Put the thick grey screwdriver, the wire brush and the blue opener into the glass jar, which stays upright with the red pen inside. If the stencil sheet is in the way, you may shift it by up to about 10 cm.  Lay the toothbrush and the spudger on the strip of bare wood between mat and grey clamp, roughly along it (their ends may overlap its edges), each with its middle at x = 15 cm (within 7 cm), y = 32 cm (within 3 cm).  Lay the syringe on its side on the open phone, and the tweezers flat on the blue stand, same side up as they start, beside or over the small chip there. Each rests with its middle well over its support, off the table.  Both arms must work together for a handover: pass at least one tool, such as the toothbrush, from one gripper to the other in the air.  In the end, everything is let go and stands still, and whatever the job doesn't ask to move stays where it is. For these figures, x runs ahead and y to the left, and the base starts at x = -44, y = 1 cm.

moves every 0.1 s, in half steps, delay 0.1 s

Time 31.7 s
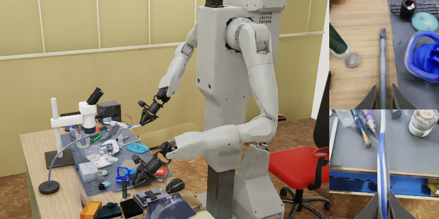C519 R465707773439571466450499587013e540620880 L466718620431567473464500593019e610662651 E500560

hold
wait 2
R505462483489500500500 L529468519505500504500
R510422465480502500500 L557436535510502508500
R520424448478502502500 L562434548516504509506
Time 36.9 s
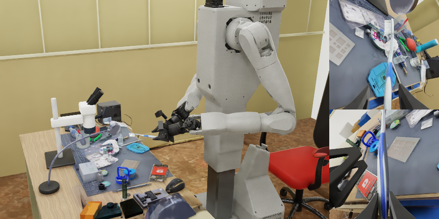C519 R494694701443535426456564563013e566659841 L484687690413539529491429569036e641663681 E500560

L471504512
L476506510
L480504507
L481502505
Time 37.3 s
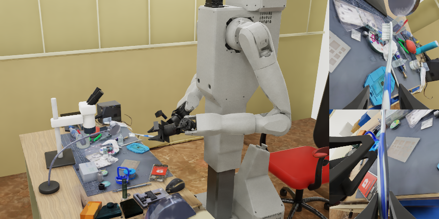C519 R494694701443535426456564563013e566659841 L479688692413538530492428569036e636665682 E500560

L487502505
L487502505
L487502505
L485500505
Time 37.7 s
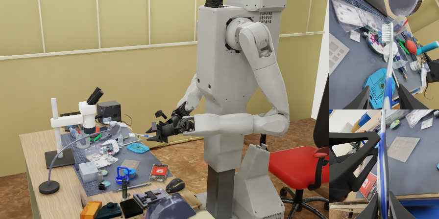C519 R494694701443535426456564563013e566659841 L477689692413539530492428569036e634666682 E500560

L489498506
L491498505
L494498504500500500495
L495498502500500500495
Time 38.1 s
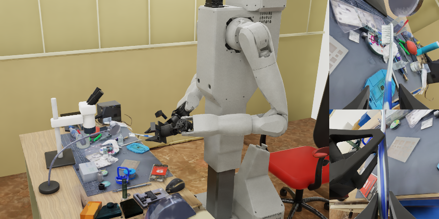C519 R494694701443535426456564563013e566659841 L476690693413539530492428569035e632666682 E500560

L495496502500500500490
L497496503500500500490
L497498503500500500490
L498498504499500502490
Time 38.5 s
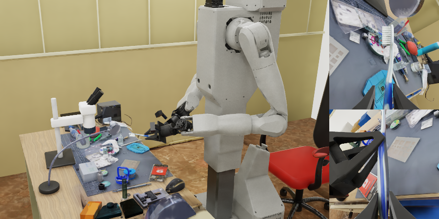C519 R494694701443535426456564563013e566659841 L475690693413539529491428569020e632666682 E500560

L499498502499500502491
L500500500500500500493
L501500498500500500495
L501500498500500500495
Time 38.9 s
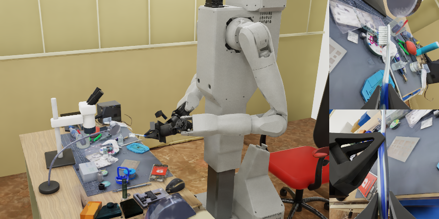C519 R494695701443535426456564564013e566659841 L475689693413538530492428569010e632666682 E500560

L501500498500500500495
L501500498500500500505
hold
hold
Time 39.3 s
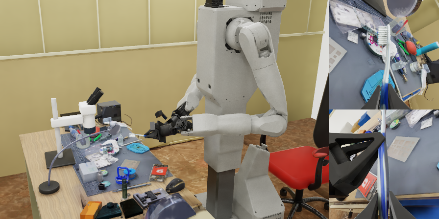C519 R494695701443535426456564564013e566659841 L475689693413538530492428569009e632666682 E500560

hold
hold
R500500500498500499521
R500500500498500499521
R500500500500500500514
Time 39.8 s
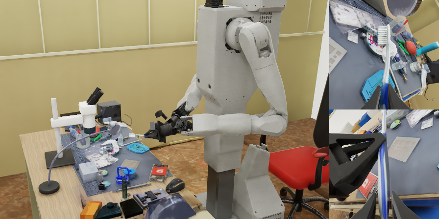C519 R494694701443534425456564563025e566659841 L475689693413538530492428569009e632666682 E500560

hold
hold
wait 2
R503494529503498499500
R506486559507496499500
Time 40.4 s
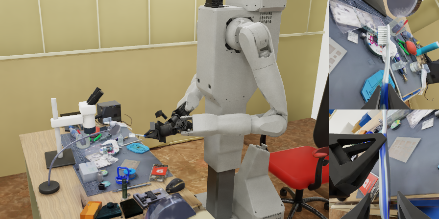C519 R494694701443534425456564563033e566658842 L475689693413538530492428569009e632666682 E500560

R506482578511494500500
R507500557511496500500
R487506547513494499500 L503502473495498496500
R467504549516492498500 L505502446490496494500
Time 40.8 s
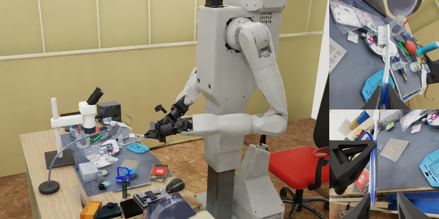C519 R495692712445539426454561565033e564652852 L475690693413539530492428569009e632666682 E500560

R451496560518490499500e464470544 L505500426486496492500
R455498551514494502500e474476532 L502496449489498495500
R464504539513494499500 L496494453489498495500
R465508533515490495500 L493496443486496492500
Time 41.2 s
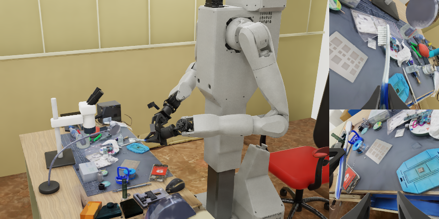C519 R486692722449547428452554569033e558647859 L476690681414545524486434574009e631666677 E500560

R445506544519488497500 L491496433483496489500
R443496539514492504500 L492492447487498495500
R444500535514492502500 L490494450487498495500
R450508536517488496500 L490500442485496489500
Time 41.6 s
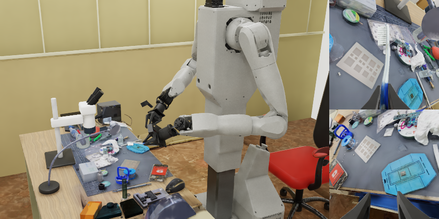C519 R477692729454555430448548571033e550643862 L475690671417552518481442579009e628666673 E500560

R442510541519486497500 L489502433483496489500
R447502534513492501500 L487494447487498495500e483492447
R439498533513492501500e464488504 L490502446486498492500e483488441
R442506530515488495500e460490498 L491508438485498489500
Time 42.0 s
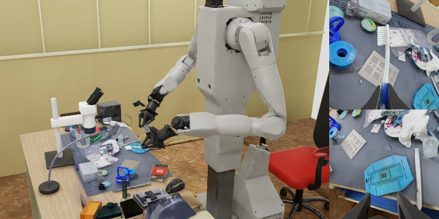C519 R468694735461564433444541572033e541639864 L473690661420559511476451584009e625665667 E500560

R439510533518486494500 L487510427482496486500
R448502526512492498500 L490504452489498491500
R439496527513492501495 L488504452488498493500e482484445
R436504523514488497495 L491512440485498489500e481478431
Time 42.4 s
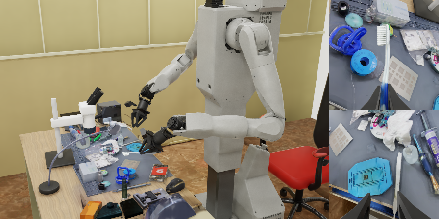C519 R458696741468571437440536571032e533637864 L472692651425566504471461587009e620664659 E500560

R428512526517486496494 L490518424482496486500
R437500521511492500500 L489506439486496492500
R437498515511492500500 L487510453489498491500e479482452
R436508514514488497500 L489522448488500488500e475476442
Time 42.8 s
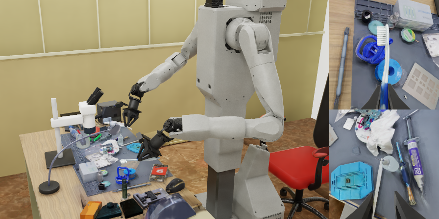C519 R447697745475577442436532569026e524635861 L470695639430571496466471590009e616660649 E500560

R426518517517486496500e422472478 L491524427482498486500
R435500510509492499500e434468488 L491508433484496491500
R436508497508490501500e434476477 L490516452489498491500e476478458
R430528497511490500500 L488530450488500488500e470474453
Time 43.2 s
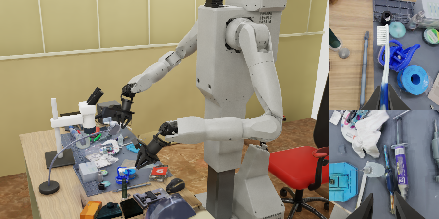C519 R439701746483583446431529566026e514633857 L469699629436576488463483591009e612657641 E500560

R425542493513490499500 L492538432485498485500
R457522484507494499500 L489532424484496487500
R484498482e470482490 L488536450488498488500e467482469
R497490492e477474508 L491538470491500490500e474480470
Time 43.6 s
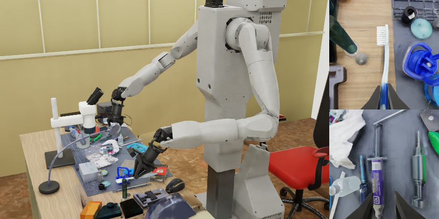C519 R428708745487586451427525564026e505632850 L467707619444581481461494592009e606654636 E500560

R493498512 L495528472492500492500
R477486514 L493516469494498500500
R491494507 L495516481
Re484478508 L499518493e494490484
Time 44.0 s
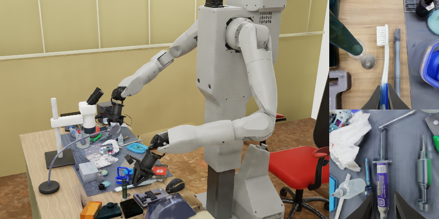C519 R428707745487586451427525564026e502630851 L467713615447582478461499592009e603652632 E500560

R504506502e479474509 L502520496e494488482
R494496504 L498512490
R483484499 L496502483
L497506492
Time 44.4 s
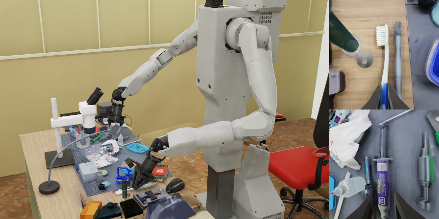C519 R428707745487586451427525564026e500627852 L467718615447582478461499592009e602651631 E500560

R511512500e485480505 L499512497
R511510500e484478506 L500510496e494492489
R498498504 L501506498499500497514e495490487
R480484500 L503506499499502497509
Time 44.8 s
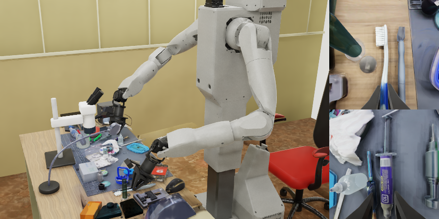C519 R430709745489587452427526564026e499625852 L466718614446581478461499592011e601650630 E500560

R496498500 L504504495499500497505
R511510500 L503502497
R509508499
R507506499
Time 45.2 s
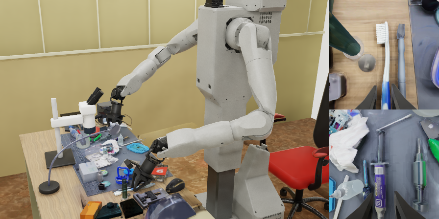C519 R427706745486586451427524564026e498624852 L466719614447582478461500592018e601649629 E500560

hold
hold
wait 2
R499510493500498500500
R497516486
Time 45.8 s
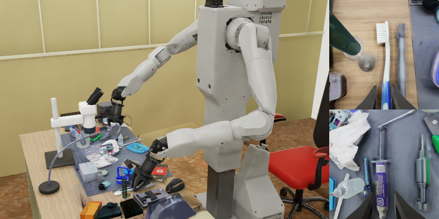C519 R428707745487586451427525564026e498625852 L466719614447582478461500592018e601649629 E500560

R498520484500498500500
R500514478
R502508484e486492492
R500506489e485488494
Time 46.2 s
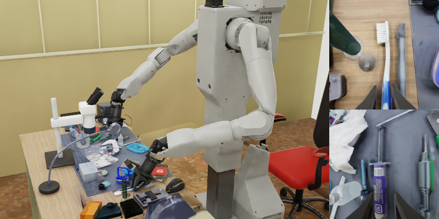C519 R428711743487586451427525563026e497626850 L466719614447582478461500592018e601649629 E500560

R492504492
R483502493
R492510492
R499508491
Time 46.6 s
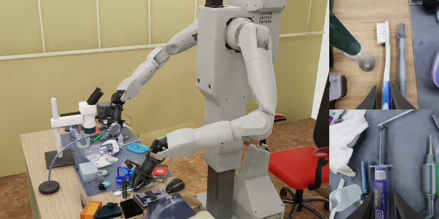C519 R427713742487587452427525564026e495625849 L466719614447582478461500592018e601649629 E500560

R502502490
R500500494e492492499
R499500497e492492499
R496496498
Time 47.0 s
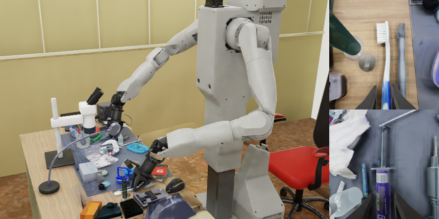C519 R428714741488586451426525563026e495625848 L466719614447582478461500592018e601649629 E500560

R494494500
hold
R504504502
R503504499
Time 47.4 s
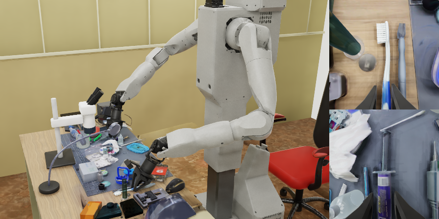C519 R428713740487586451426525563026e494625847 L466719614447582478461500592018e601649629 E500560

hold
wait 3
R497506497498496499500
R494512493
R492516492
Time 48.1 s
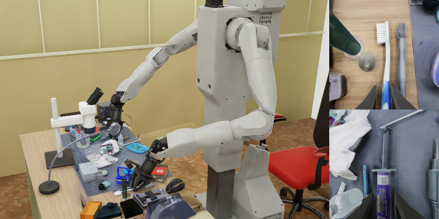C519 R427714741488586451426526562026e494625847 L466719614447582478461500592018e601649629 E500560

R498516484
R502514486
R502514490
R502508496502500501495e491494496
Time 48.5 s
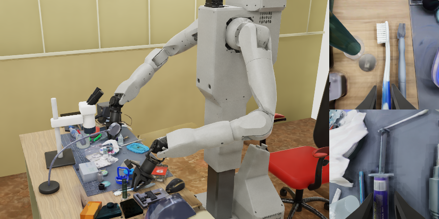C519 R426716739488586450426526562026e493626845 L466719614447582478461500592018e601649629 E500560

R500504500502500501495e492492499
R496496500500500500490
R496496498498500499490
R501500498500500500491
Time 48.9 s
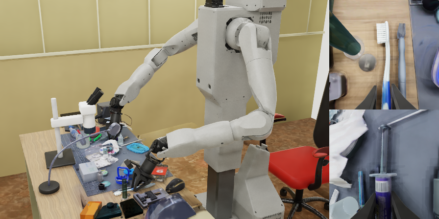C519 R427718738488586451425525562018e492626844 L466719614447582478461500592018e601649629 E500560

R501500498500500500491
R500500500500500500495
R500500500500500500495
R502476510500500500495
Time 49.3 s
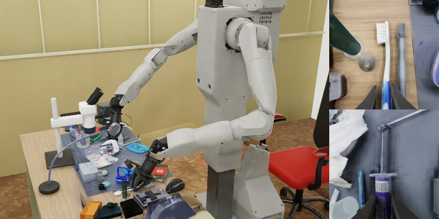C519 R427718738488586451425525562018e492625844 L466719614447582478461500592018e601649629 E500560

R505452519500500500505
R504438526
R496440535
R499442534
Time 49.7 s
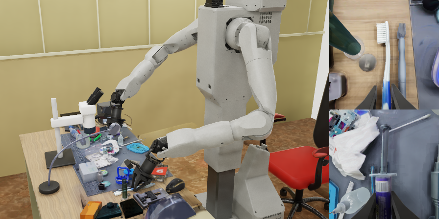C519 R428709740489586450425526561018e493622849 L466719614447582478461500592018e601649629 E500560

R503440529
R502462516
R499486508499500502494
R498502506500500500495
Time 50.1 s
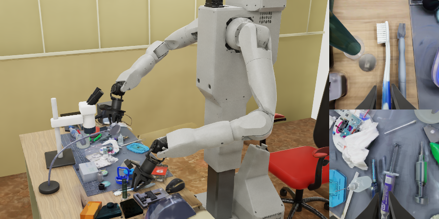C519 R428699745488586450425525562010e494616855 L466719614447582478461500592018e601649629 E500560

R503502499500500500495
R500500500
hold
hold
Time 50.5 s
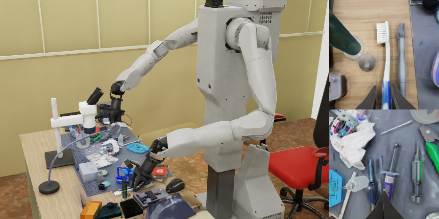C519 R427699746488586450426525562000e494616855 L466719614447582478461500592018e601649629 E500560

hold
R507514505503510508512
R516530509507522514512
R537546509508524512509
R544550510507520509500
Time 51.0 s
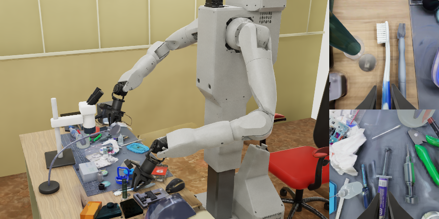C519 R426701747475586455431517570010e496618856 L466719614447582478461500592018e601649629 E500560

R528532505504512506500
R516524498503508503518
R502518496502508505518
R499518493500508504510
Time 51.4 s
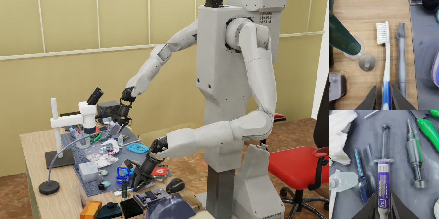C519 R432708748468586461437511577022e500621857 L466719614447582478461500592018e601649629 E500560

R503512493
R503514497
R497514497
R493514495
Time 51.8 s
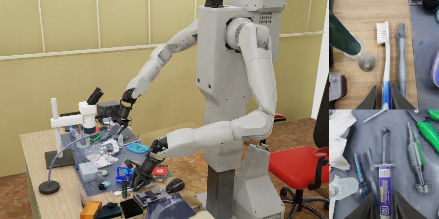C519 R431710747465586462438510578028e500623855 L466719614447582478461500592018e601649629 E500560

R497514492
R499512491
R499508493
R499504497
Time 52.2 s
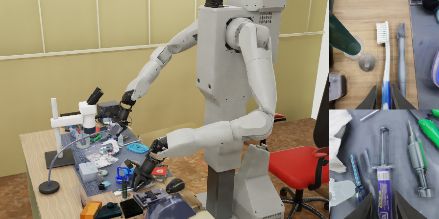C519 R431713746465586462439510578028e500625854 L466719614447582478461500592018e601649629 E500560

hold
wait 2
R493508495502496501500
R486516492502494501500
R484520487
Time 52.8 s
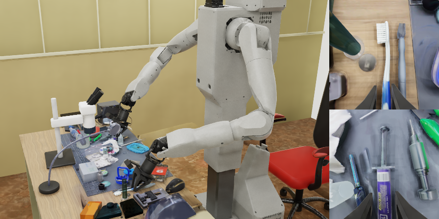C519 R430714746466586462438509578028e500625853 L466719614447582478461500592018e601649629 E500560

R486520481
R493516486
R498512490
R499504497500500500495
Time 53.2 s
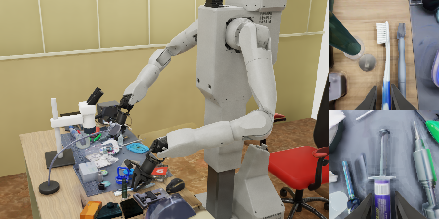C519 R428718744466586462437509577028e499627849 L466719614447582478461500592018e601649629 E500560

R496500498499500502495
R496498498499500502490
R497500501500500500490
R500500500500500500490
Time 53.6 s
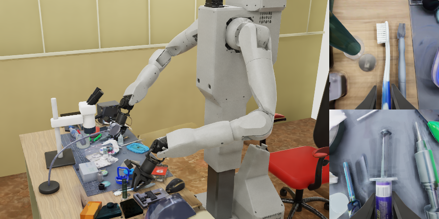C519 R428718744466586462437509577019e499628849 L466719614447582478461500592018e601649629 E500560

R500500500500500500491
R500500500500500500495
R500500500500500500495
R506476507500500500495
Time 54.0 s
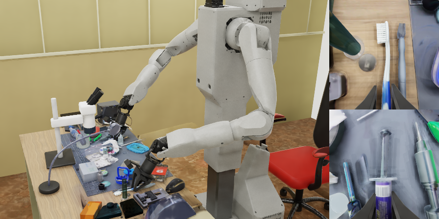C519 R428718744466586462437509577018e499627850 L466719614447582478461500592018e601649629 E500560

R514454514500500500505
R518438518
R507438529
R508442532
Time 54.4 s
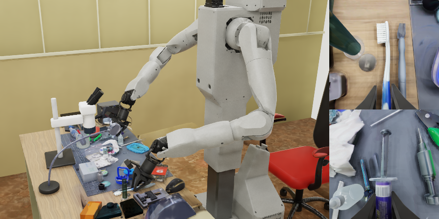C519 R431710744466585460436510576018e499624853 L466719614447582478461500592018e601649629 E500560

R513442525e515474537
R509462515e512486522
R507492509
R508510508
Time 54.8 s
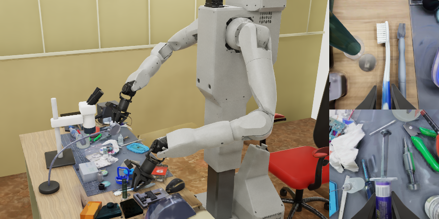C519 R431699748465585461436509577018e500619859 L466719614447582478461500592018e601649629 E500560

R507508503
hold
hold
hold
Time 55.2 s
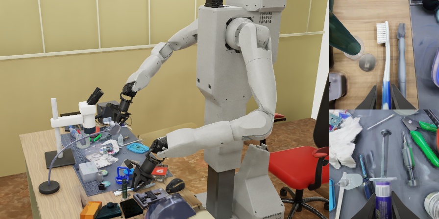C519 R432700749465585461436509577018e501619860 L466719614447582478461500592018e602649629 E500560

R525462493500498500500 L526466506499500502500
R551426487501494498500 L551430513
R568428468498488499500 L563428509498502506500
R555456471501492503500 L561446499497502507500
R552476468502494501500 L559458499496500509500
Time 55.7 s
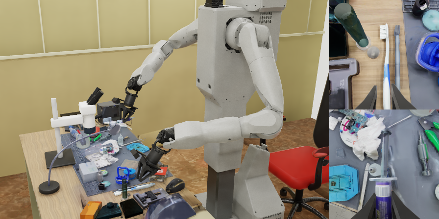C519 R442690745468586460434509574018e502616863 L474706616445580477461499592018e611646625 E500560

R542486472498494499500 L540478502
R542492457498492499500 L538474498496502505500e543470475
R543498453500494500500 L544464493496500509500e553462472
R552496437498492499500 L555450488495500511500
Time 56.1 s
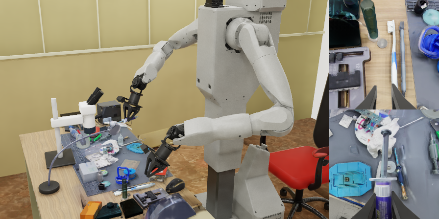C519 R449687740468586460431508572018e501618861 L482700616441577476461499592018e621641621 E500560

R540492450496492498500 L544474488496500505500
R534498454498494499500 L544480492496502505500
R536500446500494500500 L548468490496500509500
R542500437500492500500e482528456 L558462490496500509500
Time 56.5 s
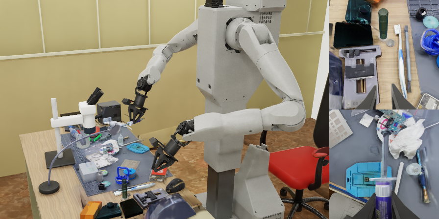C519 R457687730470586458428509569018e501623856 L490692613436572473461499592018e631634617 E500560

R536498446498494499500e482516466 L544478488496500505500
R528492444498494499500 L545480491496502505500
R519492439498494504500 L548470490496500509500
R530500433499492502500 L559468488496502509500
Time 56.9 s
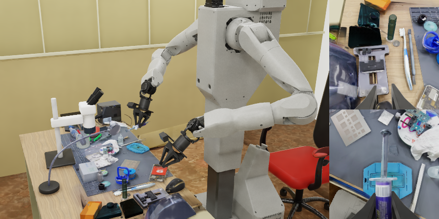C519 R465688720473587458425509566018e498628849 L498685611432567471461499592018e640624613 E500560

R530502450498494499500 L543484490
R516496472 L527500498e520480498
R518502468498498499500e482500475 L526488496498500504500e523476497
R507502479e477492482 L525486497
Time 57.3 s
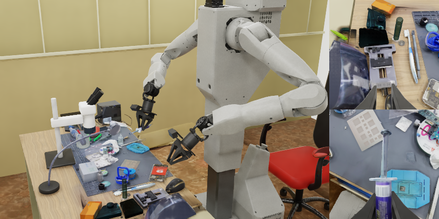C519 R470689711475586456423510563018e497632842 L505681608429564470461500592018e647614609 E500560

R513498458499496502500 L536490498497502503500
R502488464 L530488495498502504500
R522496448497494501500 L532486492498500506500
R518502468 L532490496
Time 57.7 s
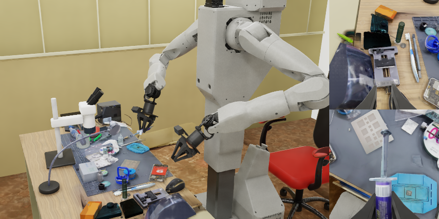C519 R472689706475586456422510562018e494633837 L510677606426560469461500592018e651606607 E500560

R510502482e483492484 L526496500499502502500
R511502468499496502500e480498470 L525496497497502501500
R502496470 L528488494497500503500
R507498453499496502500 L545480491498502506500
